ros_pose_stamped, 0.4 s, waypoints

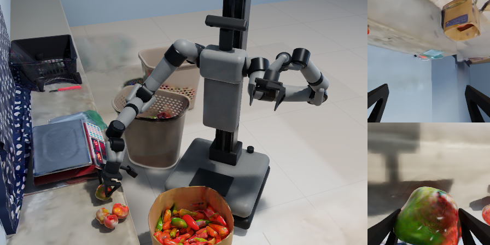R 650 -276 501, 38 -19 -91, 64 76 10, 65. L 321 244 835, 77 -1 -64, 3 100 1, 89. Base. Camera 1562 449 1594, -76 -32 -56, -39 92 0
right_pose: {position: {x: 0.6500, y: -0.2758, z: 0.5008}, orientation: {x: 0.343, y: 0.914, z: -0.025, w: 0.215}}
right_gripper: {position: 0.0646}
left_pose: {position: {x: 0.3205, y: 0.2437, z: 0.8352}, orientation: {x: 0.015, y: 0.905, z: -0.001, w: 0.426}}
left_gripper: {position: 0.0890}
base: {forward: 0.0000, left: 0.0000, turn_left: 0.000}

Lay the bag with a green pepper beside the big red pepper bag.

right_pose: {position: {x: 0.6507, y: -0.2756, z: 0.5008}, orientation: {x: 0.344, y: 0.913, z: -0.023, w: 0.216}}
right_gripper: {position: 0.0610}
